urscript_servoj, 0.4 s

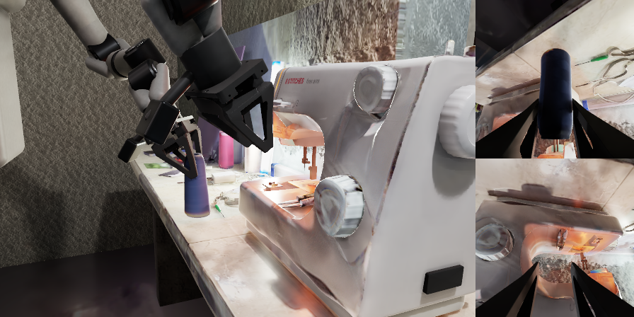R joints -86 74 -112 -94 -88 -11 2, 380 -359 191, 53 11 -84, -20 98 1, 39. L joints -34 18 -74 -110 -94 -34 -67, 345 -141 107, 44 -25 -86, 48 88 -1, 38. Camera 225 -769 256, 30 93 -20, 95 -31 0
servoj([-1.5089, 1.2915, -1.9586, -1.6489, -1.5438, -0.1980, 0.0433]) # right
rq_move(144) # right
servoj([-0.5968, 0.3142, -1.2839, -1.9205, -1.6398, -0.5882, -1.1618]) # left
rq_move(148) # left

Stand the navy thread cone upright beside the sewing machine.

rq_move(142) # right
servoj([-0.5945, 0.3007, -1.2928, -1.9042, -1.6553, -0.5911, -1.1528]) # left
rq_move(255) # left
